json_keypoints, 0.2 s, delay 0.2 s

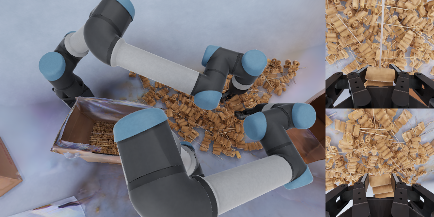R 394 -347 281, 14 47 -87, -86 50 13, 41. L 425 -270 276, 10 2 -100, 93 -36 8, 36. Camera -98 -337 1107, 31 28 -91, 67 -74 0
{"right": {"points": [376.5, -403.8, 385.8, 419.7, -362.6, 277.3, 367.4, -332.3, 285.1]}, "left": {"points": [413.2, -272.7, 395.7, 450.9, -279.8, 278.6, 398.5, -259.8, 274.1]}}

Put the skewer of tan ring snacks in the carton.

{"right": {"points": [376.4, -403.7, 385.8, 421.3, -363.5, 277.1, 365.8, -331.3, 285.4]}, "left": {"points": [412.8, -272.8, 394.7, 450.3, -279.9, 277.5, 398.1, -259.9, 273.1]}}
